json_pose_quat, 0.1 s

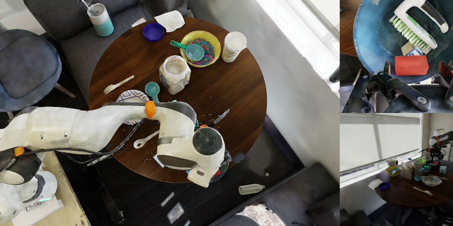R 666 -341 71, 9 -17 -98, 97 -21 13, 85. Camera 504 -317 968, 16 25 -96, 84 -54 0
{"arm": {"position": [0.666, -0.341, 0.071], "rotation": [0.097, 0.777, 0.621, -0.017], "gripper": 0.085}}

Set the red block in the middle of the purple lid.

{"arm": {"position": [0.666, -0.343, 0.056], "rotation": [0.099, 0.780, 0.618, -0.023]}}
